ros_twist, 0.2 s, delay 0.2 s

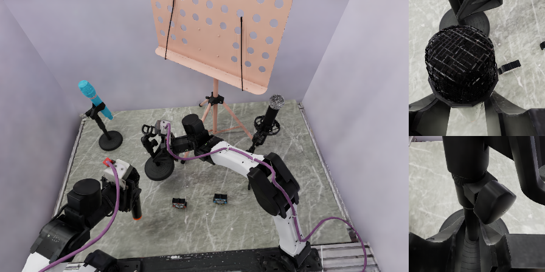R 347 141 189, -6 97 -21, 100 5 -6, 16. L 212 194 240, 77 -41 -49, -48 -88 0, 37. Camera -84 -25 924, 57 -2 -82, -6 -100 -2

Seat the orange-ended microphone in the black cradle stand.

right_twist: {linear: {x: 0.008, y: 0.103, z: -0.056}, angular: {x: 0.06, y: 0.00, z: 0.45}}
right_gripper: {position: 0.000}
left_twist: {linear: {x: 0.000, y: 0.000, z: 0.000}, angular: {x: 0.00, y: 0.00, z: 0.00}}
left_gripper: {position: 0.000}
